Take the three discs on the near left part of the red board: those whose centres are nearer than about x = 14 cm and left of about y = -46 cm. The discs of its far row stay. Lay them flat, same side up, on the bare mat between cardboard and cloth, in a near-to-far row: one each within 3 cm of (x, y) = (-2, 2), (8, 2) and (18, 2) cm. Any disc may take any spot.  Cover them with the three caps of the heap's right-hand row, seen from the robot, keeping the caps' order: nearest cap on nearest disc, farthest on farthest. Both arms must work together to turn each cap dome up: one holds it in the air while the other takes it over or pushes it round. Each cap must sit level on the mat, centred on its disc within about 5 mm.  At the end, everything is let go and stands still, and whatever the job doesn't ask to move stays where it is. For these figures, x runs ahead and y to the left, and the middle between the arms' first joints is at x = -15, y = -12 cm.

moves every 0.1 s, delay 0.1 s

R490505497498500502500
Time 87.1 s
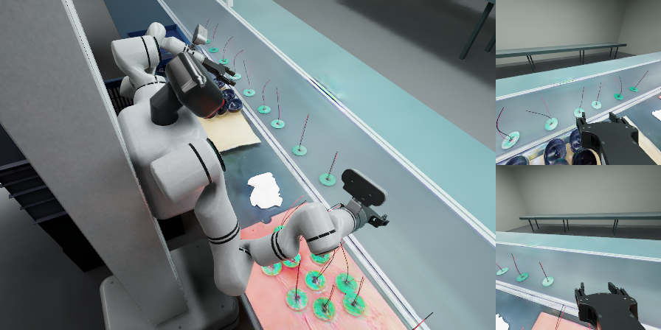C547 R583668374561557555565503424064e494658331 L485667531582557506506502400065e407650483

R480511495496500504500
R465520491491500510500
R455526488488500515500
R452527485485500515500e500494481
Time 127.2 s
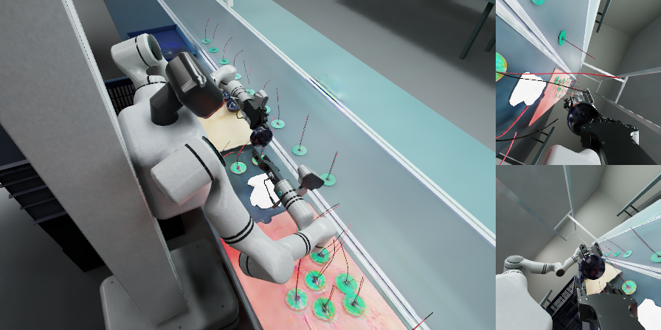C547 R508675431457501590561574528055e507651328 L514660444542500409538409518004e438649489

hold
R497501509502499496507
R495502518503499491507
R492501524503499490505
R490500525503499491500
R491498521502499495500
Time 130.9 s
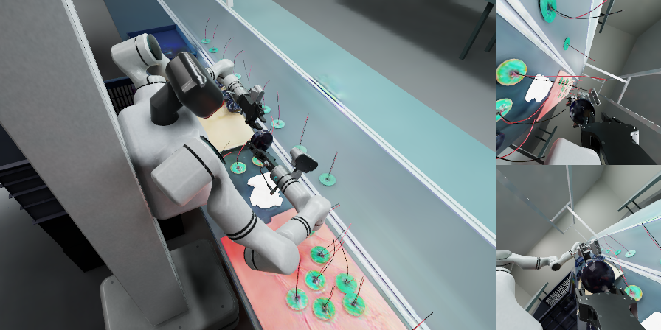C547 R504676441454513588564573523061e511649331 L509662454540506409541410512025e439643495

R494517498473497502490 L488516549526507508500
R493516499473497500490 L488519552528506509500
R493515499474498498490 L489519553530506508500
R493515501474499495490 L489519552530506507500
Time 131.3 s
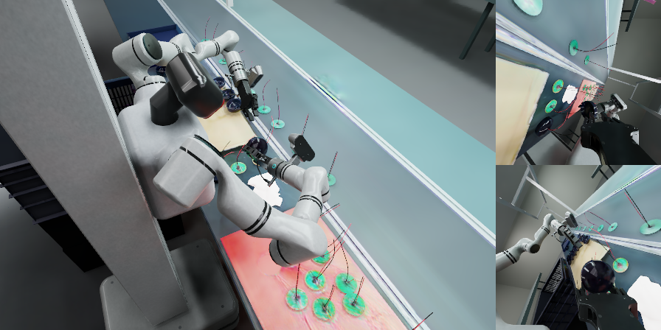C547 R500684440449544574558581492061e524637332 L503671474528544415551418475025e446626505

R493515501475500493490 L489519553530506507500
R494513502477500492490e523464539 L488520553529506507500
R493513502477502491490e516466545 L489519553528507507500
R490514502477503490490 L489519553527508508500
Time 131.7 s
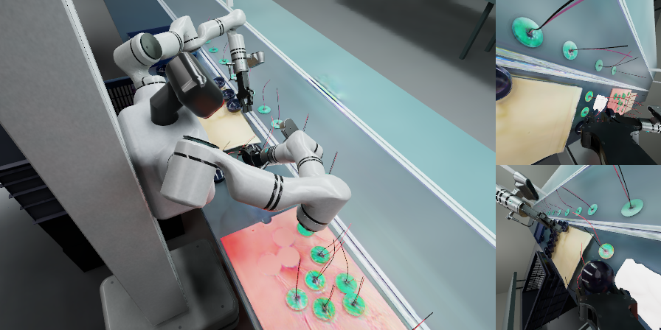C547 R497691439455573552561567459061e535621345 L498680496514578439555443439025e449615509

R489513503479505488490 L490518552526509509500
R489513503479507488490 L490518551526509509500
R488513503480508488490 L490520550525509509500
R489514503479511487490 L488524548523509510500
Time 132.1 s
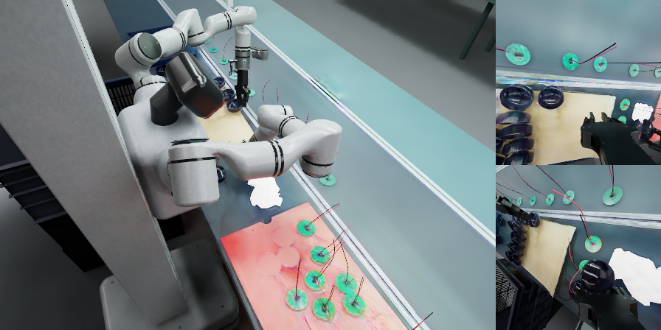C547 R493698439473592528561539431061e534608369 L492689518496596473551478417025e455610507

R488514502480513487490 L490524536518508508500
R486514501481515487490e456500556 L493523526514506507500
R487513500486511491490e462506540 L494519517508503504500
R486511500492507494490 L497514509504501501500
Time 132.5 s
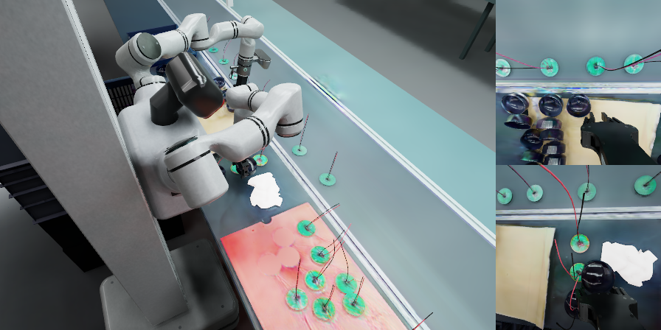C547 R490704440494600504547507412061e520604392 L488699532483599498543505410025e458612505

R493506500496504497490 L498507505
R496502500 L498502502
hold
hold
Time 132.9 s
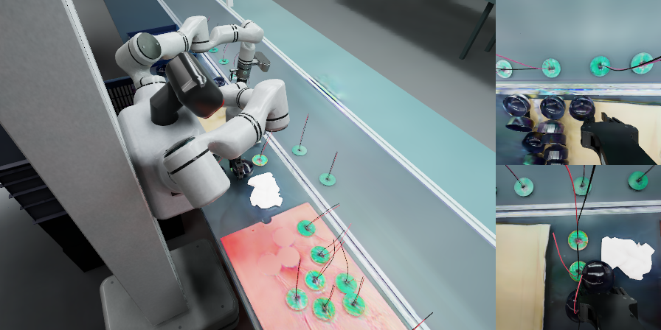C547 R488706440498600499543500410061e514606398 L487701534482598500543508410025e457614505

hold
R495500509 L500503501501500494500
R491501518 L499505501503501488500
R488506521 L491507504504500486500
R487510520 L492508505504499485500
